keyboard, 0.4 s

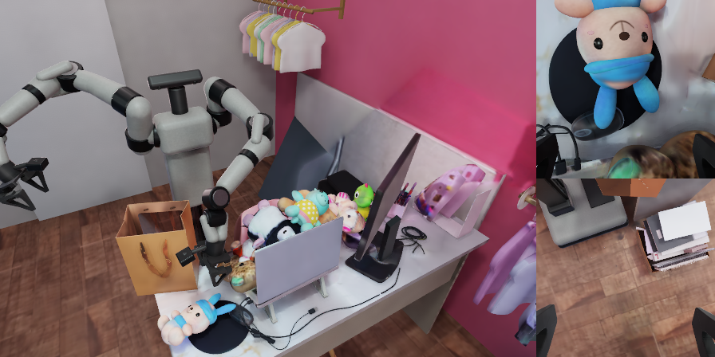R -702 604 778, 40 91 6, 14 0 -99, 89. L -178 798 653, -21 97 -14, -53 1 85, 89. Base. Camera 1013, 0 56 83, 100 0 0

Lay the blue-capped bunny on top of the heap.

L> a6 f28 s4
